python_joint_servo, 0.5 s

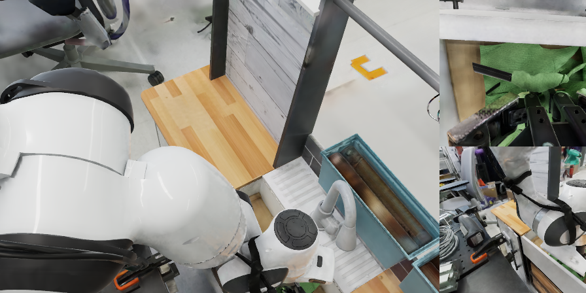R joints -28 72 7 -92 -20 167 -15, 577 -199 44, 6 0 -100, -14 99 -1, 13. Camera 347 -367 985, 23 50 -84, 91 -42 0
arm.servo_j([-0.489, 1.250, 0.120, -1.602, -0.356, 2.915, -0.256])
arm.gripper.move(0.013)

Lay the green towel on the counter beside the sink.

arm.servo_j([-0.507, 0.943, 0.146, -1.892, -0.344, 2.903, -0.225])
arm.gripper.move(0.000)
